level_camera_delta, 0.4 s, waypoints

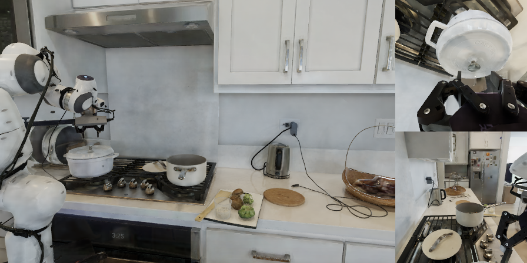R -561 233 1249, -21 86 47, -91 1 -41, 62. Camera 489, 0 16 99, 100 0 0

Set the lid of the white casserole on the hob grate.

R472565546500500500500
